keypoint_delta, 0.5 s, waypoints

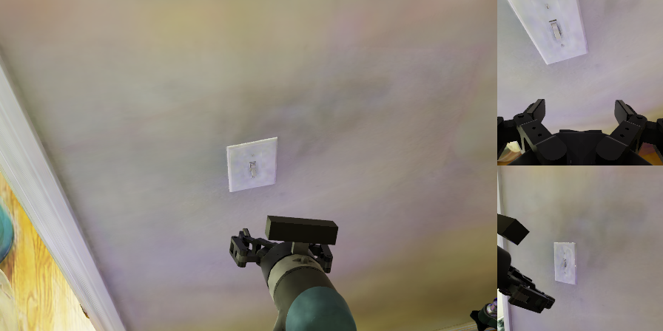R 41 797 439, -15 64 76, 98 20 2, 85. Camera 1091, 0 81 59, 100 0 0

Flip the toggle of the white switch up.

R505527504487471509486433549
